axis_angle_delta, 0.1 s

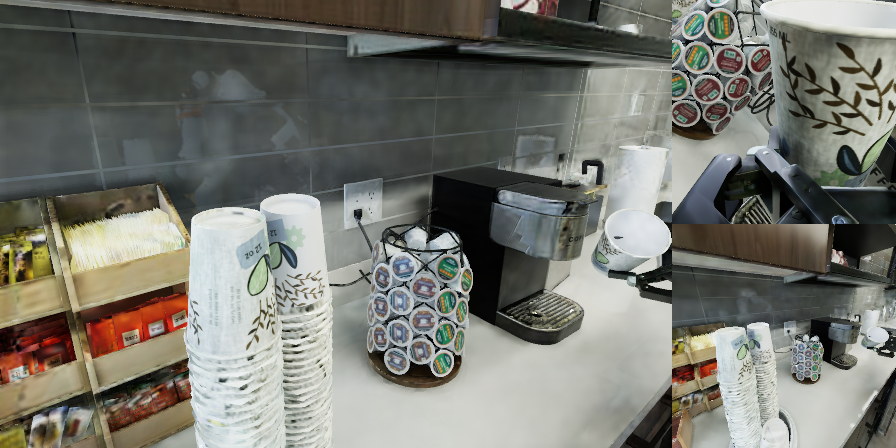R 450 -229 252, 90 43 -7, 35 -64 68, 68. Camera 179 529 528, 80 -52 -31, -55 -84 -1

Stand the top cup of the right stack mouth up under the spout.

position: 1.4 -3.5 -3.2; rotation: 0.77 0.59 -0.25 9.4; gripper: 6.8
